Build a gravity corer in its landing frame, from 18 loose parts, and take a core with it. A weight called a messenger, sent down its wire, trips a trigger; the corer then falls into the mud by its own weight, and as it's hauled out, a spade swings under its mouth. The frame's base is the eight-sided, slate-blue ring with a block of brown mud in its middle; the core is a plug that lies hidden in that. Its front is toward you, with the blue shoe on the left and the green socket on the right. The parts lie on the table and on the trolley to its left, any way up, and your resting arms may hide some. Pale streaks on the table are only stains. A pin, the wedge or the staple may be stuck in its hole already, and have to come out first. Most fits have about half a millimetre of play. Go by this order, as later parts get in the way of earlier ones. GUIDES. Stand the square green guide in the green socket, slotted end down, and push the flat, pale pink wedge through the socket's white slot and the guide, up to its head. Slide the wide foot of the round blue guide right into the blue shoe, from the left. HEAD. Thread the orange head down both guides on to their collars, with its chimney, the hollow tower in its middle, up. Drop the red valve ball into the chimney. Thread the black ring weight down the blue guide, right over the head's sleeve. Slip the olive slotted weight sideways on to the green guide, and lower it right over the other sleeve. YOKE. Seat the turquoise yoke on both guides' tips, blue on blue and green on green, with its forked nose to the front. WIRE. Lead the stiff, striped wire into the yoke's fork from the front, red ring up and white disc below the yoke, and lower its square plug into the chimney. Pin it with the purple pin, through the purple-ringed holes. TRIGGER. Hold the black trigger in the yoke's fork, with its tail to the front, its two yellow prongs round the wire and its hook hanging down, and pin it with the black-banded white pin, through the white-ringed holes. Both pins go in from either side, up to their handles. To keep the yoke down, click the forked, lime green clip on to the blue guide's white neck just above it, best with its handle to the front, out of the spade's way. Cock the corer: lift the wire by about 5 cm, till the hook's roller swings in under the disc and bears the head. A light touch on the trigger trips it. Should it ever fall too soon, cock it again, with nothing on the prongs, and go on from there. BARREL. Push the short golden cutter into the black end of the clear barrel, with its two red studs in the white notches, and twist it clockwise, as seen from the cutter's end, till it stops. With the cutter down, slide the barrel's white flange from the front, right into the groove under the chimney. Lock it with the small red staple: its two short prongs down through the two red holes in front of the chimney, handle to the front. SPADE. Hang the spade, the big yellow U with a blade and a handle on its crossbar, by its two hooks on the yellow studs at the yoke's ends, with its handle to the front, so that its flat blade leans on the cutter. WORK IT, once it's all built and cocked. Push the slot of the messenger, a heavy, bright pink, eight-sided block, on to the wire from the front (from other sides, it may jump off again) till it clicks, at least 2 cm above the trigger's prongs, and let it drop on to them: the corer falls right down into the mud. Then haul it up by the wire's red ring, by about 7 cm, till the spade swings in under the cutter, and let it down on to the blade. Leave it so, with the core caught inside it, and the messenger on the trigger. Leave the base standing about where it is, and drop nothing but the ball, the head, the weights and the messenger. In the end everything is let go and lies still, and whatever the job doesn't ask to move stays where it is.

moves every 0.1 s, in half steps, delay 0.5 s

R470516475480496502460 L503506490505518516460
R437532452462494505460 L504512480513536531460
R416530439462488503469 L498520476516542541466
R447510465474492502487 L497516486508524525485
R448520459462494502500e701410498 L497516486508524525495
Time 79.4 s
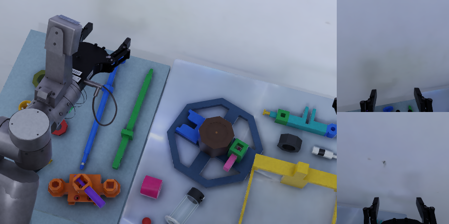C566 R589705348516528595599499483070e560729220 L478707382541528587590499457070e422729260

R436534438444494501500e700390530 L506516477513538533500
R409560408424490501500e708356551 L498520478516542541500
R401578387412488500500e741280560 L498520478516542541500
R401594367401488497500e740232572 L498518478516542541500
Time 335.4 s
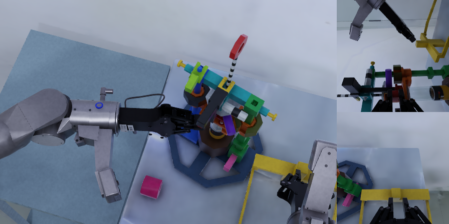C566 R565728319521568571596501471017e612686221 L521710338600499494501600500012e394688295

L496506502
L498506502
L500506498
L502512498
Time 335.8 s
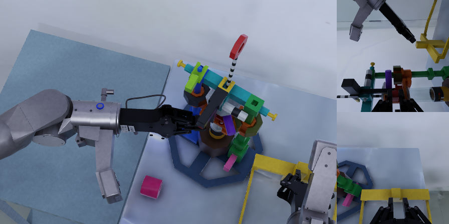C566 R565728319521568571596501471017e612686221 L521710337600499494501600500012e394689295

L502518498
L500522498
L498516498
L498510500
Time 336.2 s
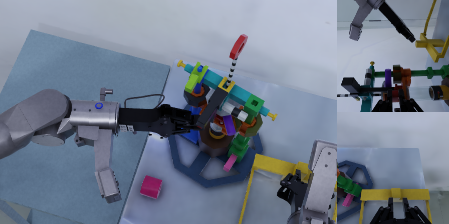C566 R565728319521568571596501471017e612686221 L521710338600499494501600500012e394689295

L500504500
L500504500
L500504498
L500504498
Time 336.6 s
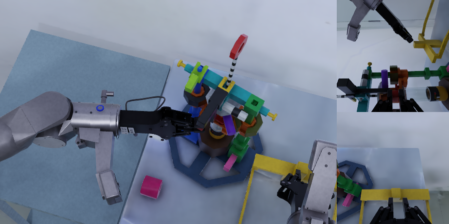C566 R565728319521568571596501471017e612686221 L521712337600499494501600500012e394689295

L500504500
hold
hold
hold
R500500500500500500515 L500502500498500500514
R500500500500500500515 L500502500498500500509
R500500500500500500510 L500502498500502500507
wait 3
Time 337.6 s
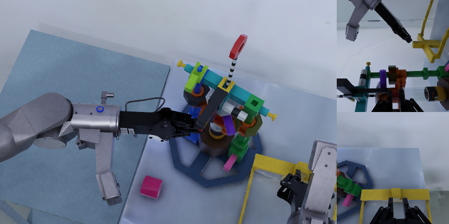C566 R565728319521568571596501471026e612686221 L521713337600499494500600499016e394690295

hold
hold
hold
R498504498516500495500 L472498503
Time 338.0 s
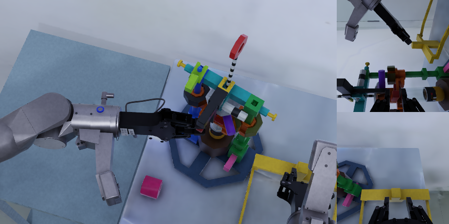C566 R565727320521565573596501471032e611686220 L520713337600499493501600499021e393689294

R496506498529500491500 L446498505500498500500
R489520485529498491500 L423510533501486506500
R491520485529498489500 L418520550501478508500
R493520487516498495500 L422524569501472512500
R497518492 L427528577499468512500
R504504500 L438524570499472512500
L447524557499476510500
Re495510494 L469512533501486506500
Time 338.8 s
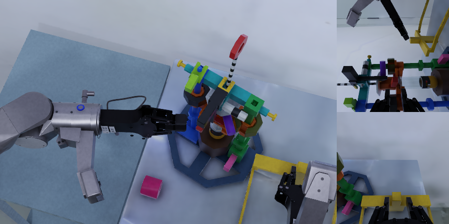C566 R564728319524546585596500472032e611688216 L506715344600503503497600499021e387686291

Re496510496 L487506511
L498502502
hold
hold
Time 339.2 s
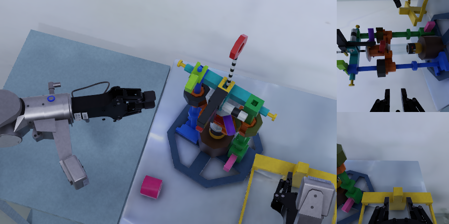C566 R564730318524546585596500473032e611689215 L496719357597510521491600498021e383683288

hold
hold
hold
hold
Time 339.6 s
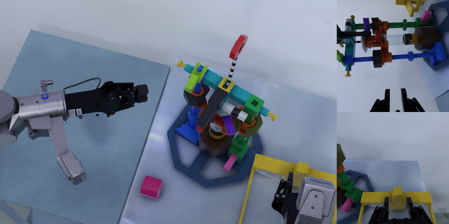C566 R564730318524546585596501472032e611690214 L495720357597510522490599498021e382683287

R506516524
R515532549
R518530547
R513518535
R506506518
R503498508e494510501
